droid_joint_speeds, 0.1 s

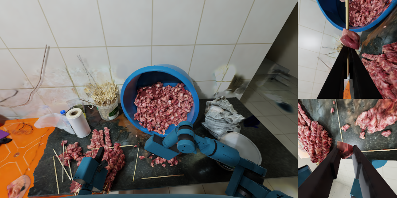R joints 138 -92 24 94 47 -87 -90, 395 -19 133, 8 42 -90, -20 -88 -43, 20. L joints -70 -71 159 -110 103 66 -24, 393 227 199, 100 -8 0, -3 -34 -94, 2. Torso joints 317. Base. Camera 60 0 798, 77 -1 -63, 0 -100 1

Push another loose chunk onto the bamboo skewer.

[-0.54, 0.48, 0.49, 0.75, 0.07, 0.87, -0.52, 0.81, 0.00, 0.00, 0.00, 0.00, 0.00, 0.00, 0.00, 1.00, 0.000, 0.000, 0.000, -0.01]
